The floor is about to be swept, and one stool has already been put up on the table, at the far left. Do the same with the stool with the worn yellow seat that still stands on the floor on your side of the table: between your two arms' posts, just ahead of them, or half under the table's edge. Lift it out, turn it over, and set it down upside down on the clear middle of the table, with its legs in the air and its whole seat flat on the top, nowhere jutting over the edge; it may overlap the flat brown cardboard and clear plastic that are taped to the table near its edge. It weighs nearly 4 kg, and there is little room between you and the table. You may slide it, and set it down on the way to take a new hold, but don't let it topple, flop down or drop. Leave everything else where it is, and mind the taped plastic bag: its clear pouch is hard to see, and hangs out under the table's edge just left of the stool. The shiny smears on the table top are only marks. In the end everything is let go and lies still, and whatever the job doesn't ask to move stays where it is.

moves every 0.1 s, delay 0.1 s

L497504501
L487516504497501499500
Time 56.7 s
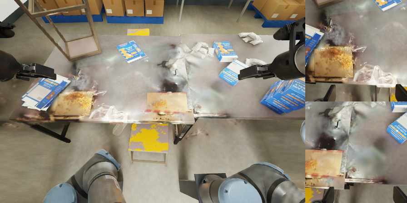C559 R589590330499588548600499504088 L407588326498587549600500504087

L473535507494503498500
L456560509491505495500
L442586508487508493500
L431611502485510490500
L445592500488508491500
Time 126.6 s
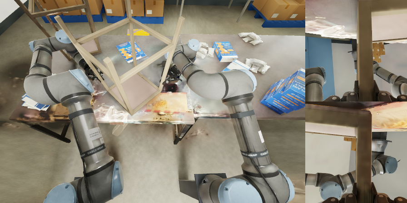C559 R516664385429505429571509430022 L421659384570523433570491571022

R498502500 L500501500
R498502500 L500502500
R498503500 L500502500
R498503500
R498503500 L500503500
R500500500 L500500500
hold
R501500500
hold
R501501500 L500501500
R501502500 L500502500
R501502500500500500529 L500502500500500500528
R501502500500500500529 L500502500500500500528
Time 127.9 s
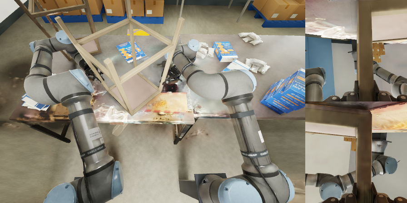C559 R516664385429505429571509430022 L421660384570523433570491571022

R501502500500500500529 L500502500500500500528
R501502500500500500529 L500502500500500500528
R501502500500500500528 L499502500500500500519
R500501500500500500512
hold
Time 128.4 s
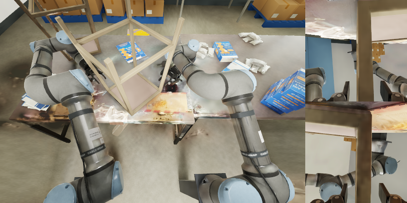C559 R516664385429505429571510430051 L421660384571523433570491571049

hold
hold
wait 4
R503495502500500500538 L497497503501499501538
R505490504500500500538 L493495505502497502538
R508486507500501500538 L490493508503496503538
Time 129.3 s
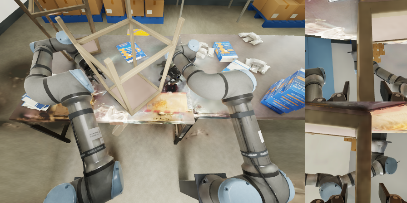C559 R516664385429505429571509430051 L421661384571523433570491571050

R510483509500501500538 L488492510504495503537
R509484509500501500529 L488491510504495503522
R509484509500501500515 L488490510504495503507
R509484508 L488491510504496503500
R509484508 L489491510504496503500
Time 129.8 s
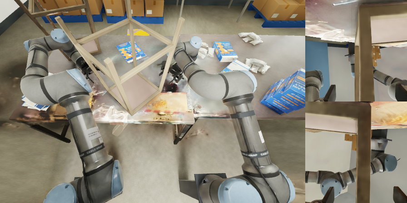C559 R519660388429505430570509429088 L417659387573527437567491574087

R509485508 L489491509504496503500
R508486507 L490492509503496503500
R507487507500501500500 L491492508503496503500
R506489505 L493493507502497503500
R506490505 L493493506502497502500
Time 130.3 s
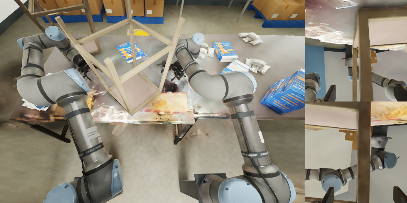C559 R521656390428505430570509429088 L414657389575531441564490576087

R505491505 L494494506502497502500
R505491504 L494494505502497502500
R505492504 L495494505502498502500
R504493504 L495494504502498502500
R504493504 L496495504502498501500
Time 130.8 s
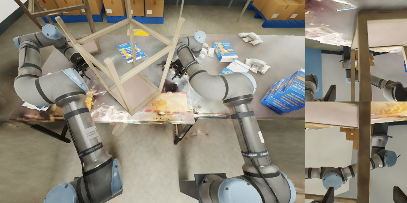C559 R522653391428505431569509428088 L412656391576533444562490578087

R503494503500501500500 L496495504
R503494503 L496495504502498501500
R503495502 L497496503
R503495503 L497496503
R502495502 L498496503
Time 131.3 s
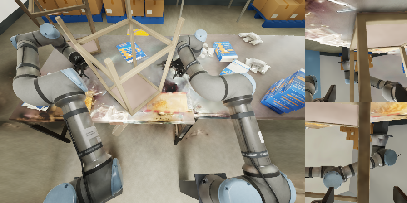C559 R523652392428505431569509428088 L411655392576535446561490579087

R502496502 L498496503501499501500
R502496502 L498497502
R502496502 L498498502
R502496502 L498498502501499501500
R502496502 L498498502
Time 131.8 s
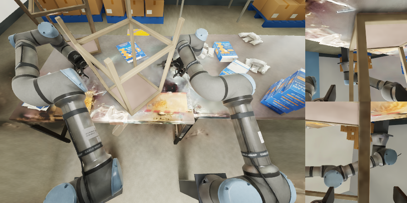C559 R524650393427505431569509428088 L410654393576536446560489579087

R502496502 L498498502
R503496502 L498498502501498501500
R503496502 L498497502
R502497502 L498497502
R502498501 L499497502
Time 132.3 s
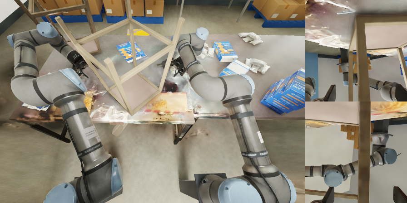C559 R524649393427505431569509428088 L409654393577537448560489580087

L500498501
L500498501
L500498501
L500498500
hold
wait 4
